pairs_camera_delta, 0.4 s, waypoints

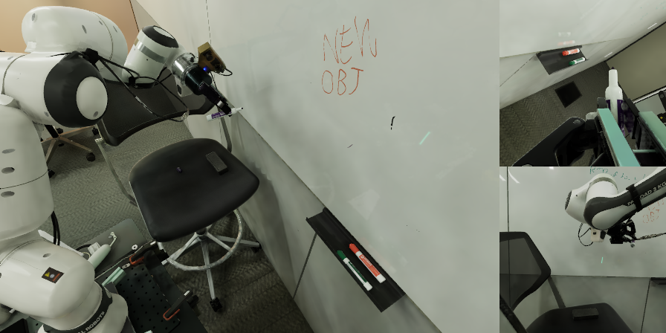R -66 -168 768, 67 71 -22, -26 -5 -96, 18. Camera 812, 0 -70 -71

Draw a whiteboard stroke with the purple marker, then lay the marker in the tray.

position x=+27 y=-73 z=-83 rotation rx=-11.8 ry=-3.6 rz=-4.6 grip=-18
